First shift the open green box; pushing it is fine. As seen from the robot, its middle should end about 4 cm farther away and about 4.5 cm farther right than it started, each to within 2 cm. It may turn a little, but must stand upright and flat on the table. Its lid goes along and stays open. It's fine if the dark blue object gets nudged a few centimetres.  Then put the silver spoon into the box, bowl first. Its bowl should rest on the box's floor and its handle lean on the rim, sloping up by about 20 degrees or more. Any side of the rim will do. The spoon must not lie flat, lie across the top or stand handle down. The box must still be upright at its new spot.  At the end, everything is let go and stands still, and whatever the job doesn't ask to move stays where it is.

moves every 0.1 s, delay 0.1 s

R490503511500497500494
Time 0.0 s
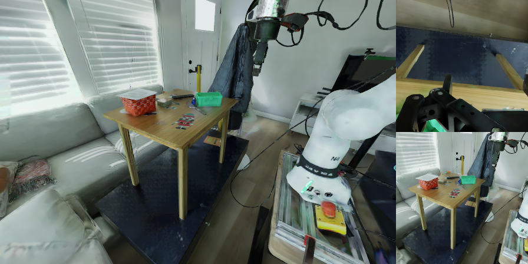C531 R557527399496600499458497409087e657476333

R480506521500494500494
R474507527500493500500
R469507533500491499493
R466506537500490498493
R463506540501489498500
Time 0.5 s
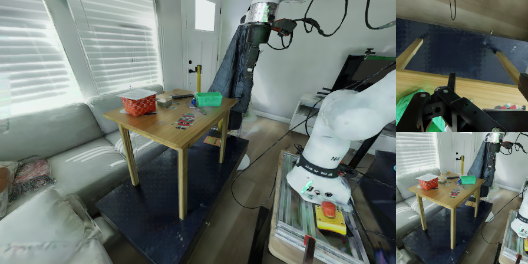C531 R551529404496600499463497407076e652472337

R462505542501489498494
R461506543501489498493
R461505543501489498495
R461505543501489498493
R461505543501489499493
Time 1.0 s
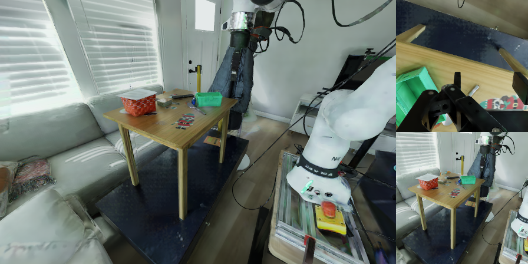C531 R539533417497600498475497403065e638465347

R461505543502488499500
R462506543502488499493
R462508543502488499493
R462509542501489499500
R462512541501489499493
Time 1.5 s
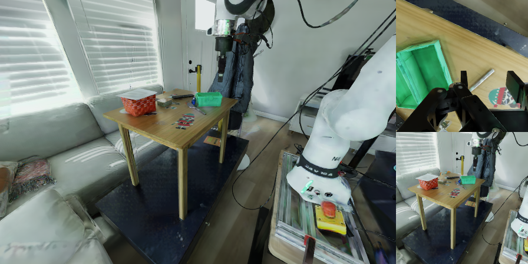C531 R526537430498600499487499401053e623462358

R462514539501489499493
R464515535500490499495
R469512528500492500500
R474510523500493501494
R478508519500494501494
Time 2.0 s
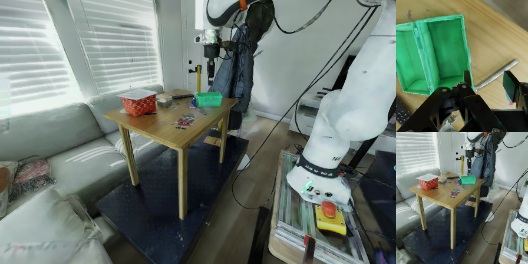C531 R516544442501600500498500400044e608463366

R481506516500495502500
R483504514500495502500
R486503512500496502500
R487502511500496502500
R488502510500497502500
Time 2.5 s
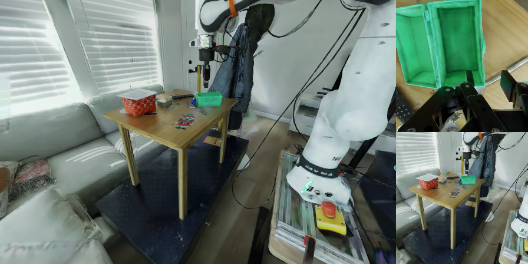C531 R511547447501600500504500400039e602465369

R488502510500497502500
R489502510500497501500
R490501508499497501500
R492500507
R493498505
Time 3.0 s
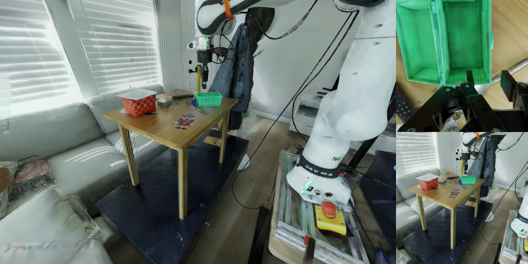C531 R509549449502600500506500400039e599465371

R495497504
R496496503
R497496502
R497496502
R498498501
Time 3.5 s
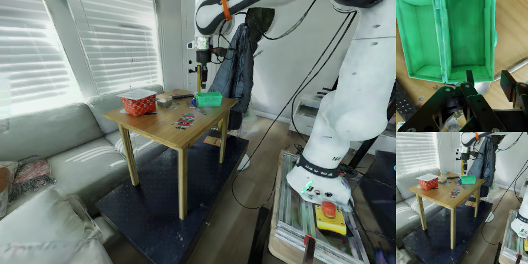C531 R508549450500600500507500400039e598466372

hold
hold
hold
hold
R502499499
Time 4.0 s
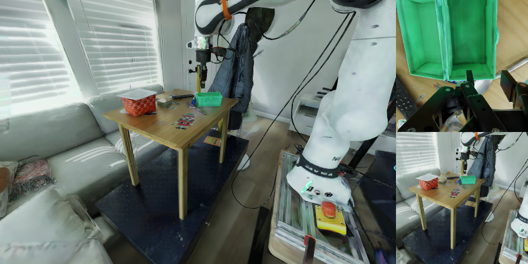C531 R507549450500600500508500400039e598466372

R502499499
R502499499
R502499499
hold
hold
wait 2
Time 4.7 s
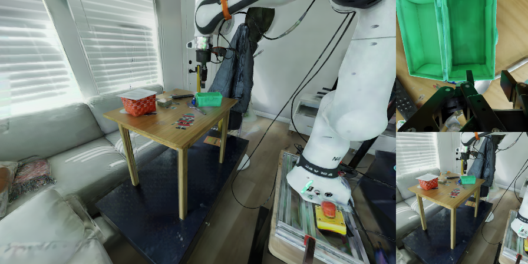C531 R508549450500600499508499400039e598466372

R504511493501499500500
R507522487501497500500
R509532485501496501493
R509537486501496502493
R507534490502497502494
R506530493502498502500
R503522495503499503500
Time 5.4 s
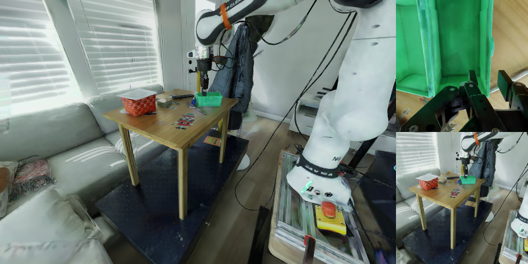C531 R510559446502600498510497401032e598466372

R501517497503499503500
R500511498503499503468
R500506498502499503468
R499503499502499503472
R499502499502499503481
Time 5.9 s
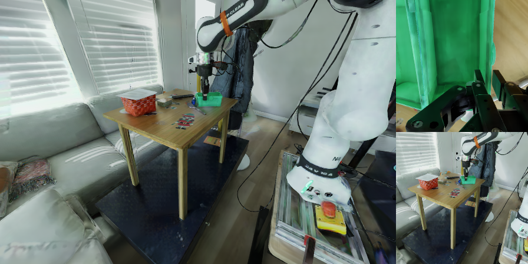C531 R511564445502600498511498401014e598466372

R499502499502499503490
R500503498502499502495
R500504498
R500503498
R501503498
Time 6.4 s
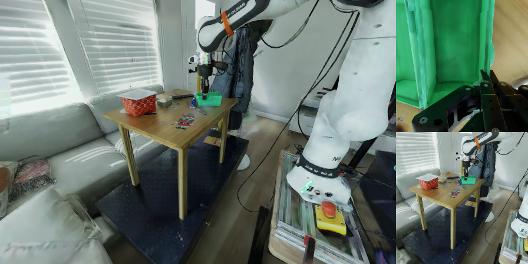C531 R510564445500600499511499401004e599466371

R501503499
R501502499
R501502499
R499496505500502499496
R497491511500504499496
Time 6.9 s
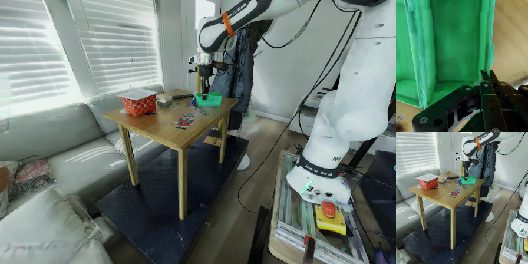C531 R510564445499600500512500401004e600465371

R494489520500508499496
R492487529500511499496
R492488527500511499496
R490491528499511499496
R490494525498510498496
R490494524498509498496
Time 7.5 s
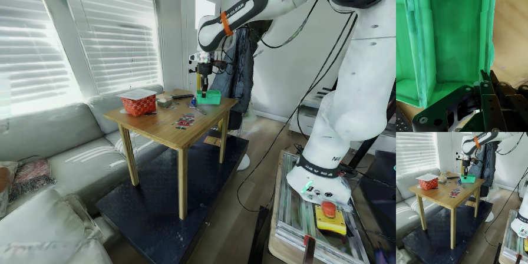C531 R509563451498600502505502400004e598466373

R492495521498508498496
R493496518498507498496
R494497516498506498496
R494497515498505498496
R494498514498505498496
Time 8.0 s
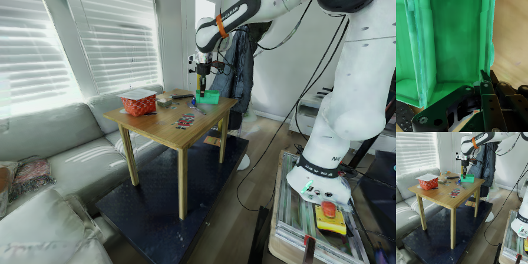C531 R507564456498600502501502400004e594468375

R495498515498505498496
R496498513498504498496
R496498511498504498496
R497498509498504498496
R497498508498504498496
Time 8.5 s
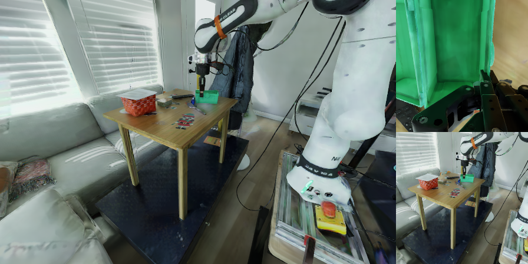C531 R507564458498600502500502400004e593469376

R498498508498504498496
R498498507497504498496
R498498507498503498496
R498498506499502498496
R498498505
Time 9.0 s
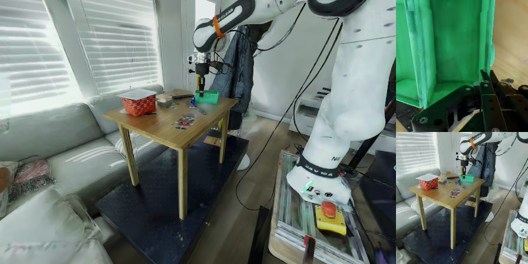C531 R506564459499600500498500400004e591470377

R498498502
R499498502
R499498501
R499498500
hold
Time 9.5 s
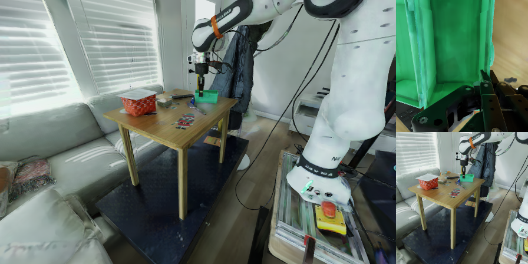C531 R506564460500600500497500400004e590470378

hold
hold
R500498499500500500536
R500498499500500500536
R500497499500500500534
R500496499500500500525
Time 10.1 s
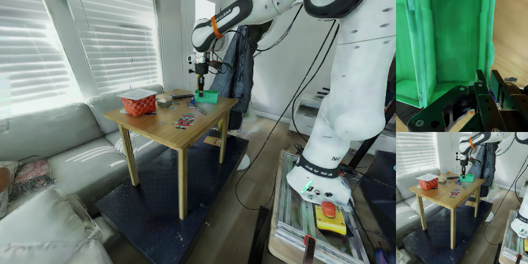C531 R506564460500600500497500400019e590470378

R500481499500501500516
R501467500500502500508
R501459497500509501500
R501457494501516501500
R501464484501522500500
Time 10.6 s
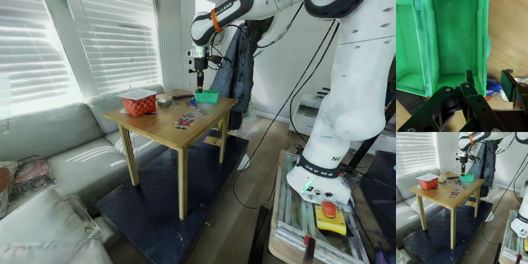C531 R505557461500600499492499400039e590470378

R500472475500524500500
R500484469501525499500
R500494466501525499500
R502502464501525499500
R504508462501525499500
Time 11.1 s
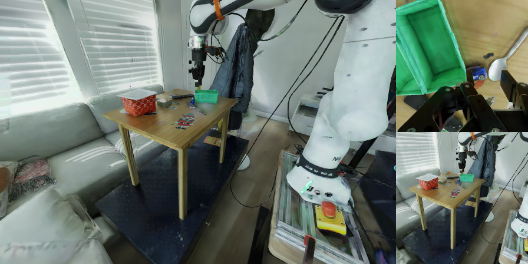C531 R502548452500600499461499408039e593468375

R505512462501525500500
R504515464502525500500
R503518468503524501500
R503519474503522502500
R503517479503518502500
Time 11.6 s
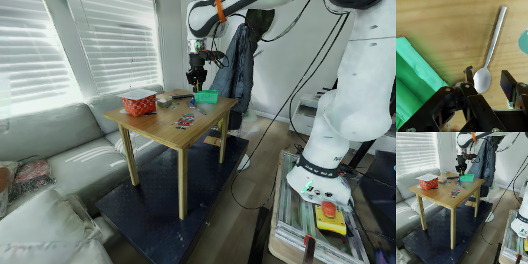C531 R501553440502600497434499425039e595467371

R504516485503513502500
R504513488503509502500
R504511491503507502500
R504510492503505502500
R504509492504504502500
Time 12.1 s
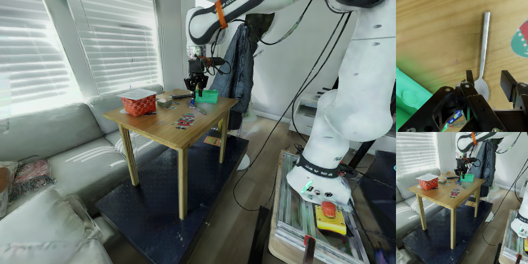C531 R500559435502600497422500437039e596466370

R503508492504504502500
R503508492503504502500
R503506493503503502500
R504503495503501503500
R504501497503500503500
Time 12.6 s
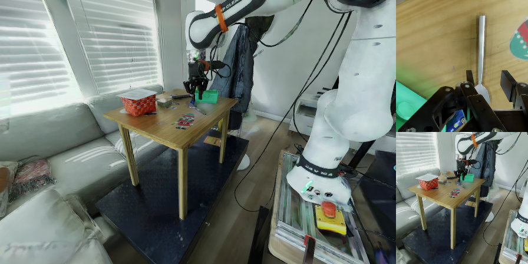C531 R500562434502600497419500442039e596466370

R504500497503499503500
R504499497503499502500
R504500497503499502500
R504500497
R504500498
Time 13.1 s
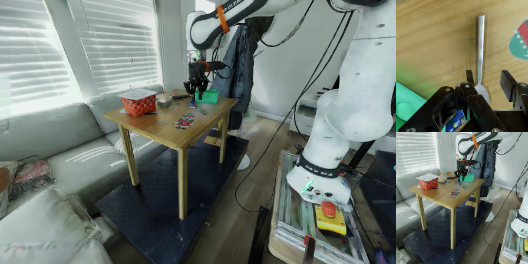C531 R500562433501600499419500441039e597466369

R503500500
R502500501
R501501502
R499501502
R499501502
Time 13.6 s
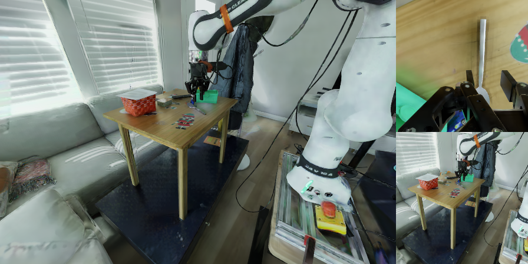C531 R502562432500600500419500441039e599465368

R498501501
R498501501
R498501501
R498501501
R498501501
R498501501
R498501501
R498500501
R498500502
R498499502
R498499501
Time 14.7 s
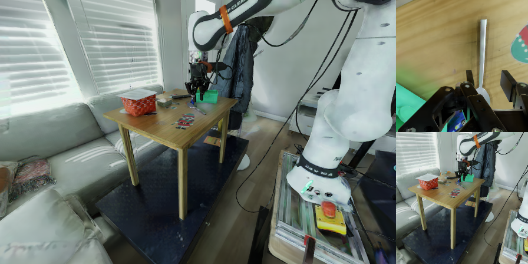C531 R502562432500600500419500441039e599465368

hold
hold
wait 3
R501511499
R501522498
R501530498499499500493
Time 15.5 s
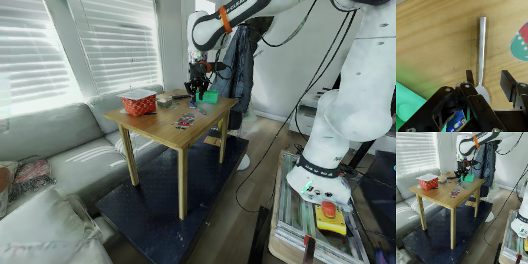C531 R501563433500600500419500441039e598465369

R501535498500499500493
R501532498500499501494
R501527497
R502519497
R502514497
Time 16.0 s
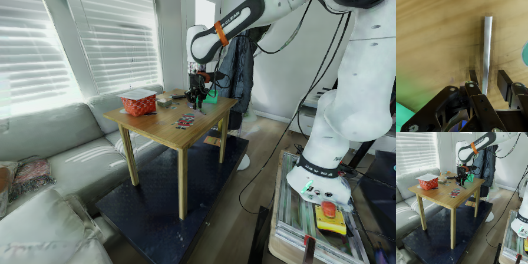C531 R501573433502600501419502441031e594467370

R502508497499499502468
R502505497499499502468
R502504497499499502472
R503505497499499501481
R503504497499499501490
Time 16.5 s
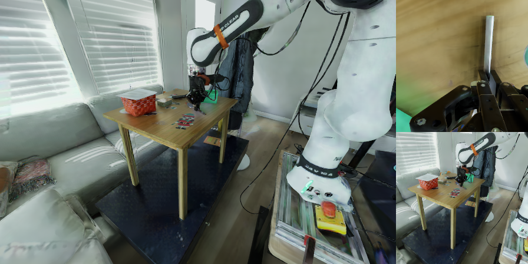C531 R500575433501600501419502441008e594467370

R503504497499499501492
R503504497499499501492
R503504497499499501492
R503504497
R503504497
R503504497
R503504497
R504494497
R505484498
R507465500
R509447501
R512429503
R515419504
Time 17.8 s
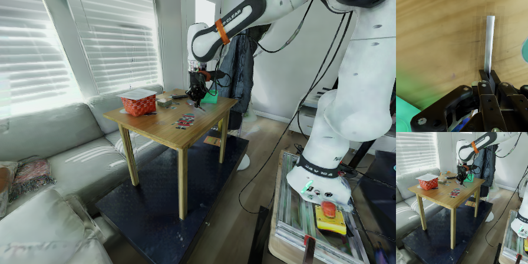C531 R501569434500600501419501441008e596466370

R514438503
R511460501
R509482499
R507494498
R506497499
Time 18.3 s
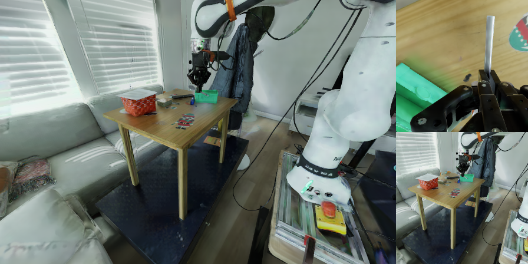C531 R503551435498600501419499441008e602464367

R505497499
R504496500
R503496501
R501496501
R500497501
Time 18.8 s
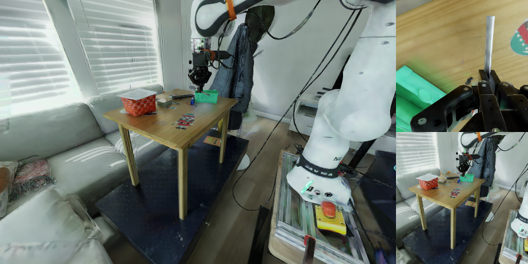C531 R504551435500600500420500440008e602464367

hold
hold
hold
hold
R504494508498494497492
R509486518496487493492
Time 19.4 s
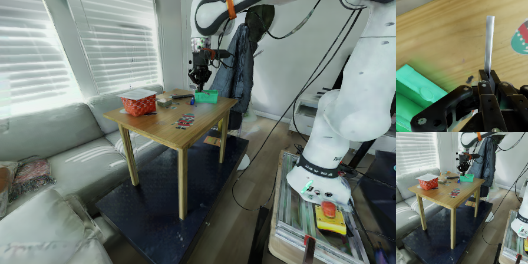C531 R505550435501600500420500440007e602464368

R512480528494482490492
R511478534494479488492
R509481538493478487492
R508485540493478487492
R508490542493478487492
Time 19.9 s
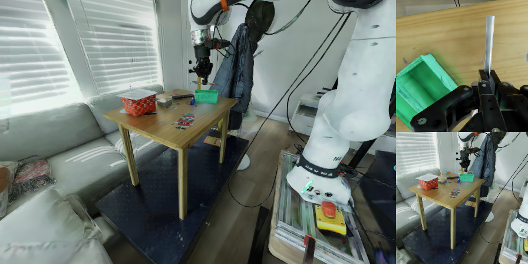C531 R511542443514599494437505423007e595467372

R509493543493478487492
R509496544493477487492
R509499545493477487492
R509505544493477487492
R509510544493478488492
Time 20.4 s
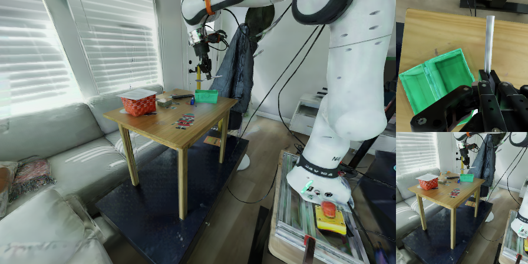C531 R518539457533594493463506407007e583474381

R507521538493478488492
R505528533492478488492
R502538523494481490492
R499541515495486493492
R497536509497491496492
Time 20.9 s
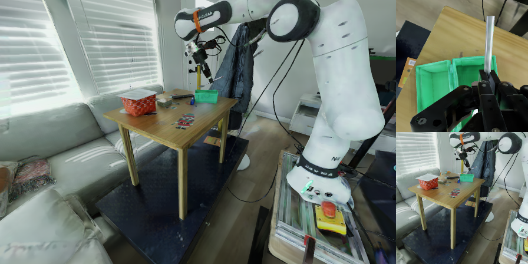C531 R522547468550587496489502401007e574483388

R495532506498494499492
R495528505500496502492
R495526505500497503492
R496524504500498503492
R497520503500498503492
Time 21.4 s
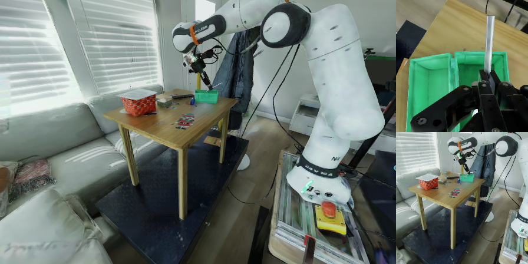C531 R522557469554584496494500400007e570487390

R497519503501499503492
R496518503501499503492
R496518502501499503492
R496519502501499503492
R496519502501499503492
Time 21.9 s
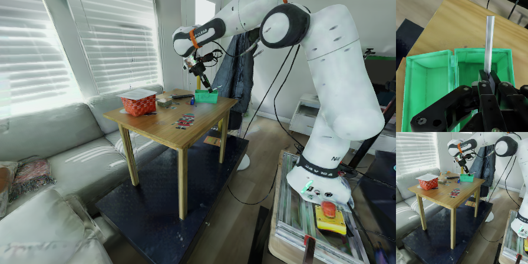C531 R522561469554584496495499400007e570487390

R496516502501500503492
R496513502501500503492
R496511502501500504492
R496510502501500504492
R496509502501500504492
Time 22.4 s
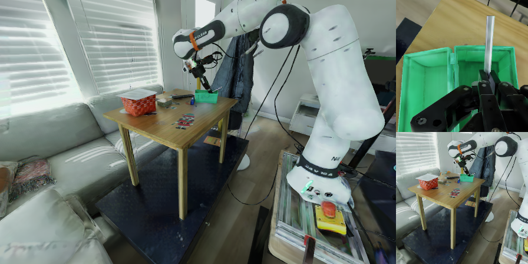C531 R522563469554584497495499400007e570487390

R496509502501500503492
R498507501501500503492
R499504500
hold
R501498498
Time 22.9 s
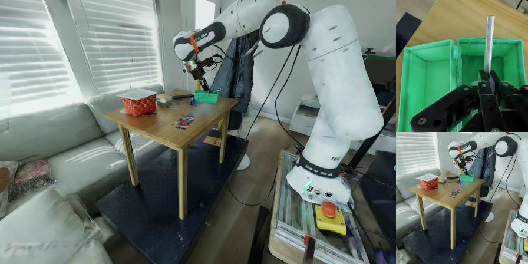C531 R521566470552585497496499400007e570487391

R501497498
R501497498
hold
hold
hold
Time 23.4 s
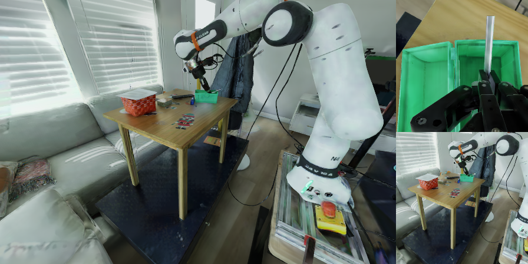C531 R521565469551586498496500400007e572486390

hold
hold
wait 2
R499500501500500500522
R499500501500500500522
R499500501500500500521
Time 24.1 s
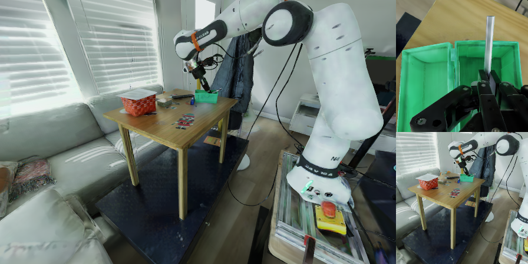C531 R521565469551586498496500400013e572486390

R499500501500500500512
hold
hold
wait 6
R496493501
R492485501
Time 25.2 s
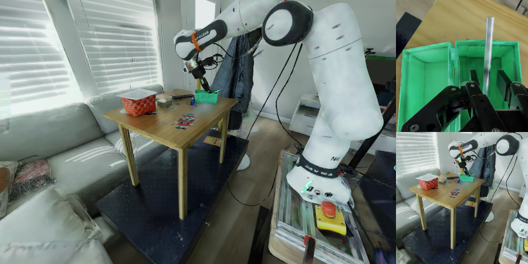C531 R521565469551586498496500400030e572486390

R487473501500500505500
R483463499499500509500
R480455496498501515522
R480449493497500520522
R481446493497500522540
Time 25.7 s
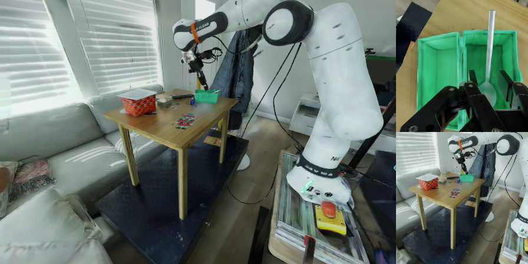C531 R514555472542591501495503400037e573485390

R482447494497499524540
R487464494497498518537
R493481494497498511528
R497496494497498505520
R498505494497498503511
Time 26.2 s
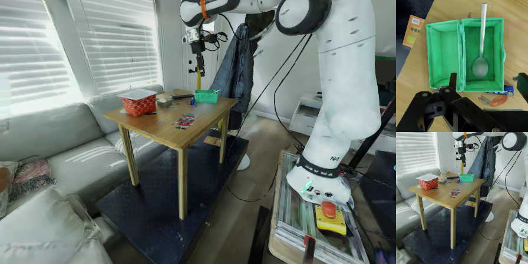C531 R509538472523597501493503400080e579479387

R498506494497498502500
R499505495497498502500
R500503496497498502500
R501501497498498502500
R502499498
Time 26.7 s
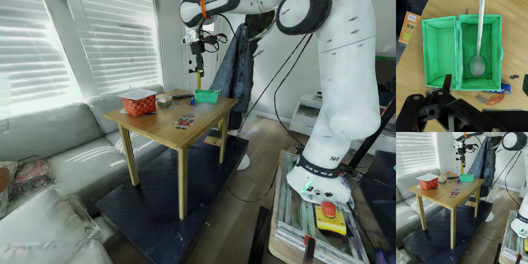C531 R508540471521598499495500400087e579479388

R502498498
R502498497
R501498498
hold
hold
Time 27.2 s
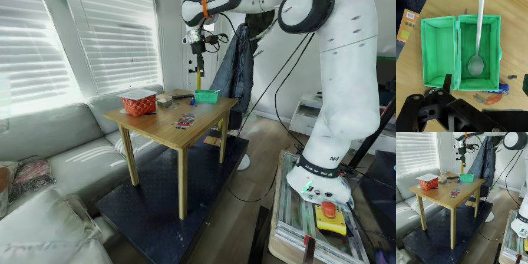C531 R509540470520598499496500400087e580478387

hold
hold
hold
hold
hold
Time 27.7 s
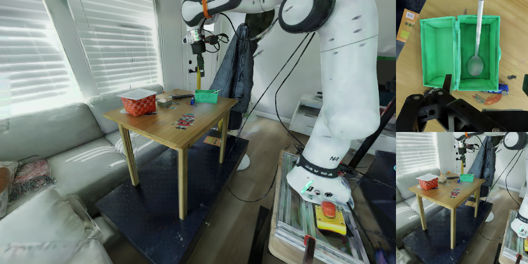C531 R509540470520598499496500400087e581478387

hold
hold
hold
hold
hold
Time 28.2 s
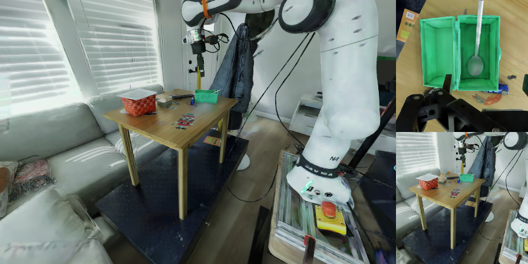C531 R509540470520598499496500400087e581478387

hold
hold
hold
hold
hold
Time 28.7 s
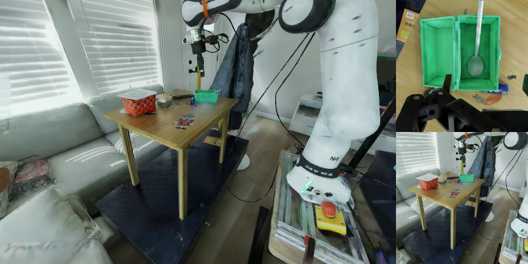C531 R509540470520598499496500400087e581478387

done
